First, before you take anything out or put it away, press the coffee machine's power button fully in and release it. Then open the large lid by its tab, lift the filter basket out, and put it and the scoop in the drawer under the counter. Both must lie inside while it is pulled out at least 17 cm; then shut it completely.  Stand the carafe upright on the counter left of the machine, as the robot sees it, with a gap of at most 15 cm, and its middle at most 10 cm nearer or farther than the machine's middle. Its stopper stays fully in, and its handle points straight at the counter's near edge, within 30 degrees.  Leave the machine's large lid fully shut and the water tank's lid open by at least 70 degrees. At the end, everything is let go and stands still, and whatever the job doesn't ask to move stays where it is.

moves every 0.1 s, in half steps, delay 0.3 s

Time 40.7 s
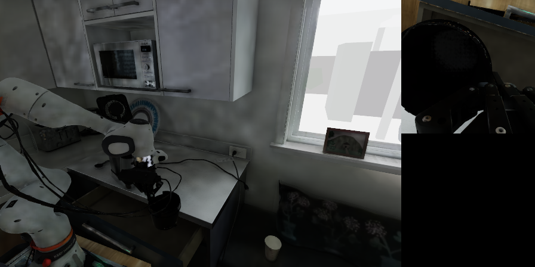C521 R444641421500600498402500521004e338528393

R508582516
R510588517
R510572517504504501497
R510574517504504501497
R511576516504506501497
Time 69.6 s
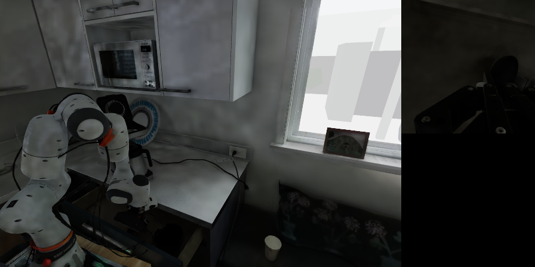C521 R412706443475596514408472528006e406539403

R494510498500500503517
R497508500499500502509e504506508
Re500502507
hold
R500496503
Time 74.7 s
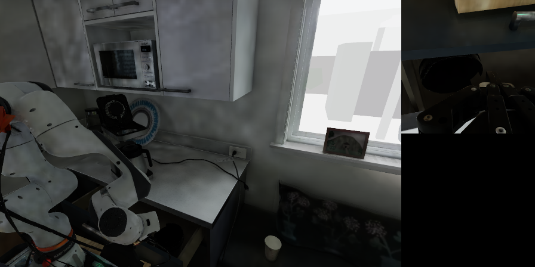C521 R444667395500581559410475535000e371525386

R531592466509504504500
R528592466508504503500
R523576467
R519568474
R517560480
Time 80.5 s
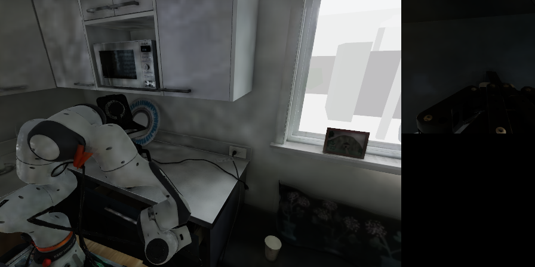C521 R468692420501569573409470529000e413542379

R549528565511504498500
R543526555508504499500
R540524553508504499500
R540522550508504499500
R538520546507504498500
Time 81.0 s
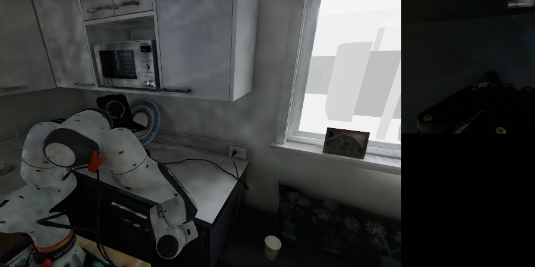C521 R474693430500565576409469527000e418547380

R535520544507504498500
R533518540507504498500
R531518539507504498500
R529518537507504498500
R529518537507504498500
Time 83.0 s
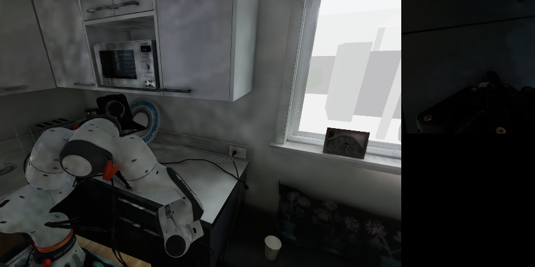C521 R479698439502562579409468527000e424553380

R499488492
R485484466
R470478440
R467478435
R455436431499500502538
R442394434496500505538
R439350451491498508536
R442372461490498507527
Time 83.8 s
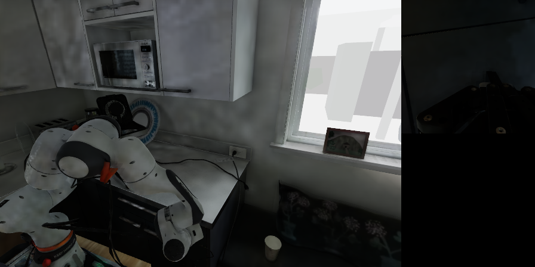C521 R480697435504560580409469528001e423552378

R439360471487500510518
R426358484486502512510
R418348496485502514500
R402346511484502515500
R410388502484502511500
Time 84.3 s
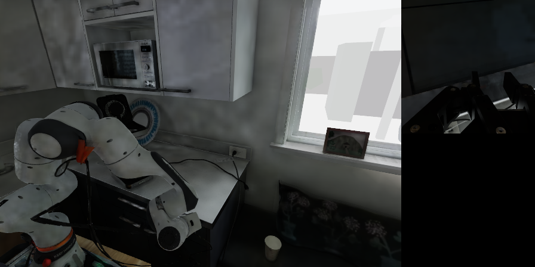C521 R478677432504561579410468529037e408539380

R400396507484504511500
R389400514483504512500
R382392523484504515500
R377384530482506514500
R374380530480506513500
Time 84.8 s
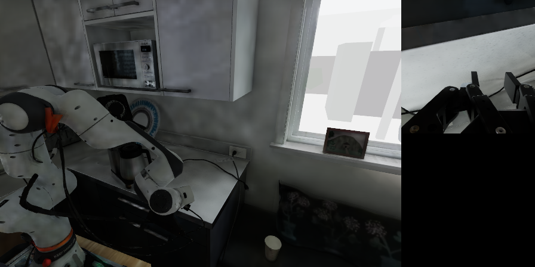C521 R470651439502565576412465532038e381527390

R374382527479508511500
R376384524480508510500
R379390521480510510500
R381394521480512510500
R387398520479512511500
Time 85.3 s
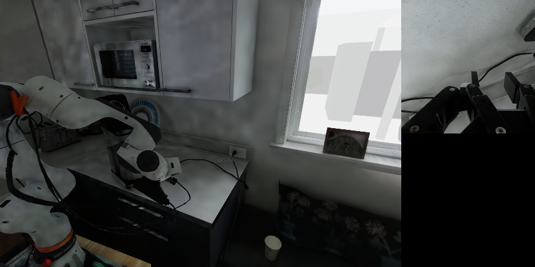C521 R456629452498569573415461534038e353526397

R391402521479512511500
R399402521480512510500
R405400523480512510500
R409400524480512510500
R413400525479512511500
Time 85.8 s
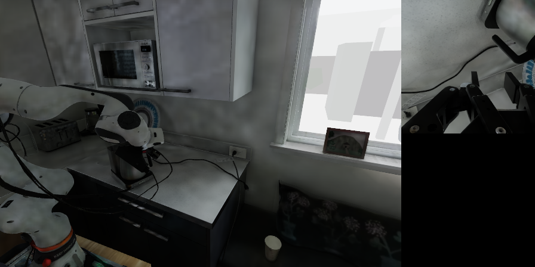C521 R437605465496573568418459539038e324534399

R417402527479512511500
R421402528479514511500e463532509
R423406535479514511500e475524513
R425410539479514511500
R428418546479514511500
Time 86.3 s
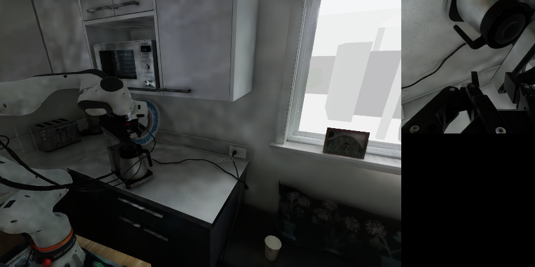C521 R420582478494577564420458543038e311542396

R429424551479514511500
R439442547479514511500
R450454543480514510500
R462464537482514511500
R483478520483512510500
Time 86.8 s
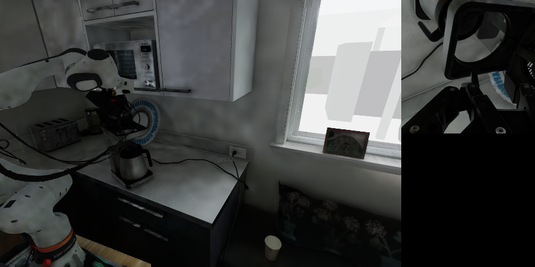C521 R402562492492580559424457548038e308545397

R486480522484512511500
R485480526484512511500
R478476536483512510500
R487482528484512508500
R485480529485512506500
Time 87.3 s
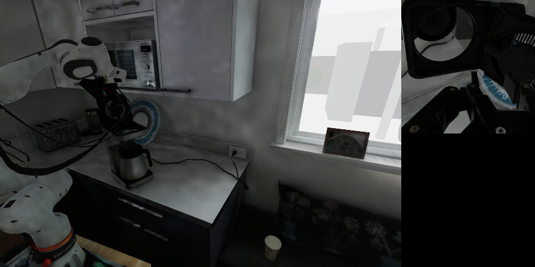C521 R390554504490583555427456552038e310544399

R485478534484514508500
R478474539484514508500
R487480530487512508500
R487478533487512508500
R485476536486512509500
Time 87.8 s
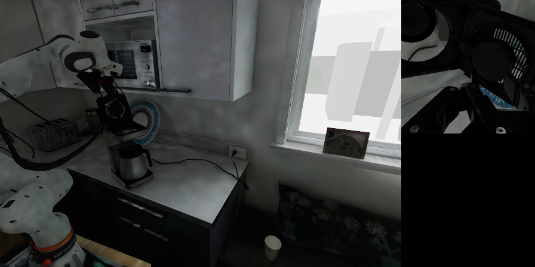C521 R381548514488585552429456555038e313542402

R479472544484514511500
R490478533484512508500
R491490531485512506500
R495504529485512506500
R498512526485512506500
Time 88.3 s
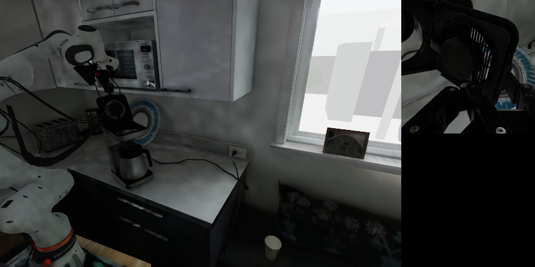C521 R371542526486586549431456558038e319539407

R503516520486512505500
R514524508488512503500
R522530497490512503500
R527536491492512501500
R530538490492512501500
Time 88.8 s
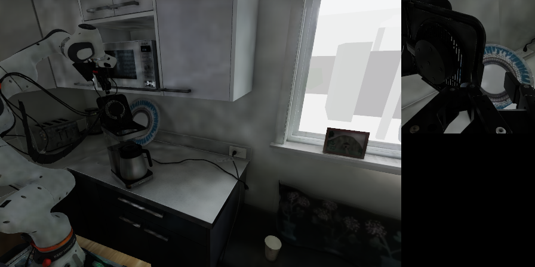C521 R365541533484587547432456559038e322538411

R530542490492512501500e493504500
R530544490493512500500
R530544490493512500500
R531542489493512500500
R532536487494512498500
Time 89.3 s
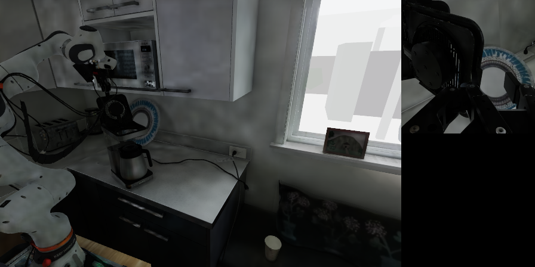C521 R364543534483587546433456559038e322538411

R534532488494512498500
R532528487494512498500
R532526487494512498500
R534526485494512498500
R535526487494512498500
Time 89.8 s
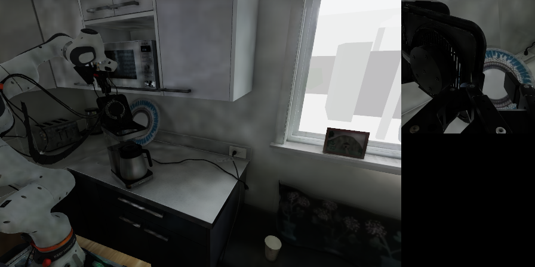C521 R364546535482587545433455560038e322539411

R531524489495512496500
R524516488494510495500
R514508491496508495500
R508502493498504496500
R505498496
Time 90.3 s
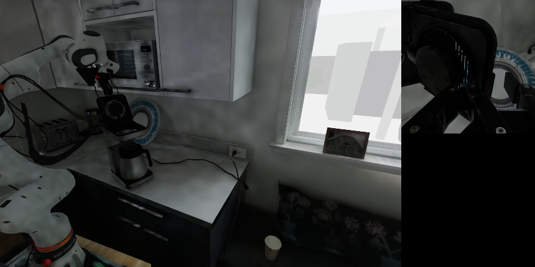C521 R366548534483588545435456562038e322539411

hold
hold
hold
hold
R510498487501498506500
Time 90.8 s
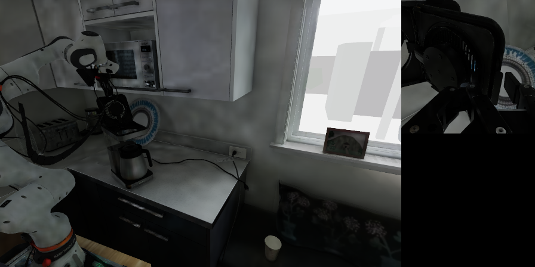C521 R368549533486589544436458564038e320540411

R522496474504498508500
R539494455506496515500
R549492439508492519500
R532496451508490519500
R529502452510486523500
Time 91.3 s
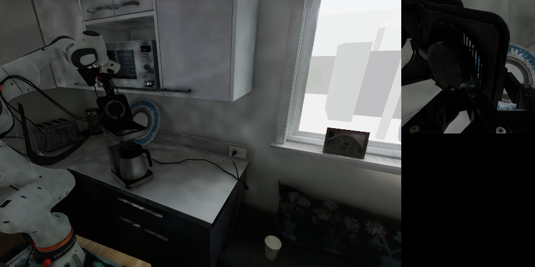C521 R371548531486588545438457565038e321539411

R529508449511486526500
R526508452512486524500
R531514449513486525500
R535520447515486526500
R530524450513486525500
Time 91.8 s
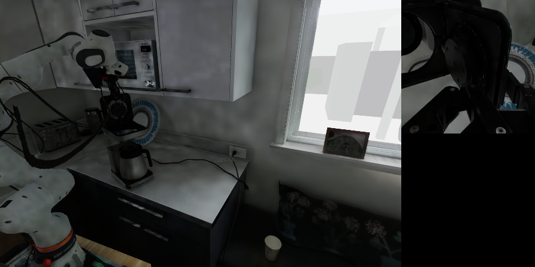C521 R382548521479585548441450564038e322537407

R531532453515484526500
R531540453515484526500
R526540459516486525500
R525546461516486525500
R523554463518486526500
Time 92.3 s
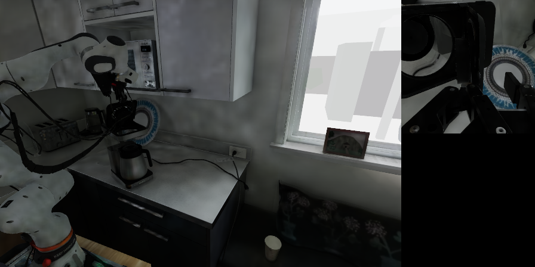C521 R393552509468580552446440559038e326534404

R517550468517486523500
R517558470517486523500
R515564474519486524500
R507556480516488522500
R505558484516488522500
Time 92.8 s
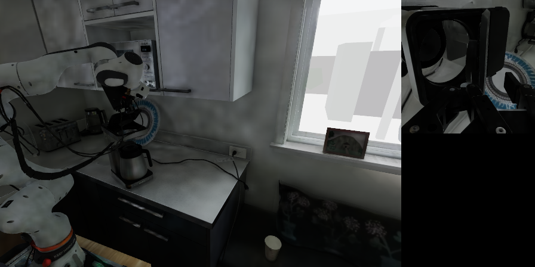C521 R401562500457572555451431553038e330532402

R501556488517488520500
R500552493517488520500
R503544492514490515500
R505532494512492511500
R505522494510494507500
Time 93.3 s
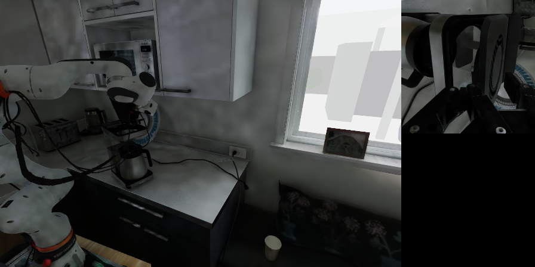C521 R406575495448564557457423547038e336530401

R506518495508496503500
R502512497506496502500
R504512495506496502500
R504514495504496501500
R508516493
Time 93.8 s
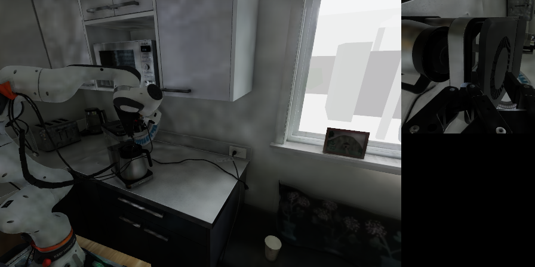C521 R408580492444559558460419543038e340528401

R509518492
R509518492
R504514495
R501512498
R498510499
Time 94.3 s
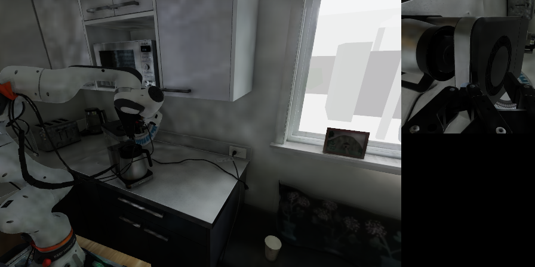C521 R409582491444559558460419543038e340528401

R497510500
R497510500
R497508500
R499506502
R498504503
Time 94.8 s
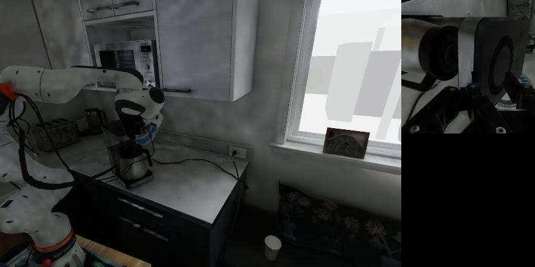C521 R410582490443558558460419542038e341528401

R498502503
R498500503
hold
hold
hold
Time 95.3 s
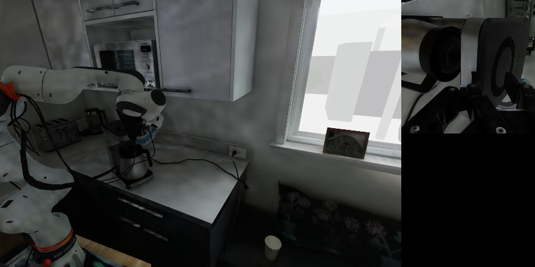C521 R410583490442557558459418541038e342527400

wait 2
R522510481507498488500
R541522463515492474500
R538522463514492475500
R533534473517492470500
R528546483519490464500
